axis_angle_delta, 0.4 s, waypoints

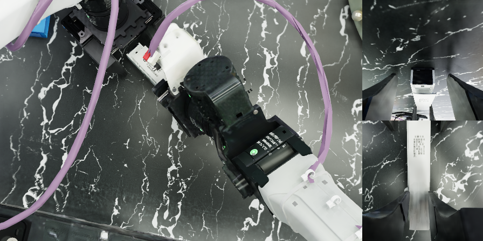R 277 19 44, 40 59 -71, 83 -56 0, 27. L 333 108 16, -9 -10 -99, 83 -55 -2, 67. Camera 143 -9 767, 13 3 -99, 22 -98 0

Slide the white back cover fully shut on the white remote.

right position: -0.1 -0.2 -0.1; rotation: -0.75 0.42 0.51 0.5; gripper: 4.4
left position: 0.0 0.0 0.0; rotation: -0.44 -0.85 -0.31 0.4; gripper: 5.2
